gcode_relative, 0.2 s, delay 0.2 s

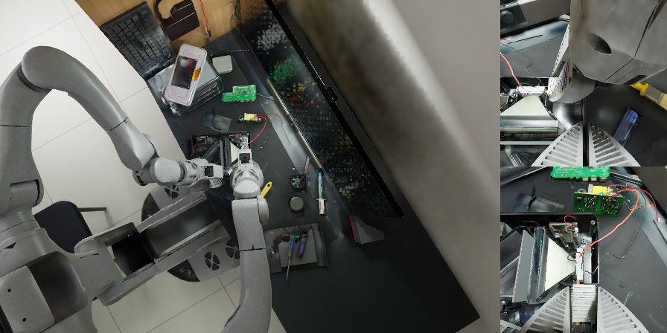R 531 67 62, 17 34 -92, 89 -45 0, 31. L 449 63 74, 44 -24 -87, -46 -89 1, 4. Camera 479 -58 1309, 5 9 -99, 86 -51 0

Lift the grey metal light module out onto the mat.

T1 G91 G1 X-0.4 Y0.3 Z0.5 A-0.1 B-0.3 C0.0 S0.0
T2 G91 G1 X0.6 Y-0.4 Z0.4 A-0.2 B0.2 C0.1 S0.0
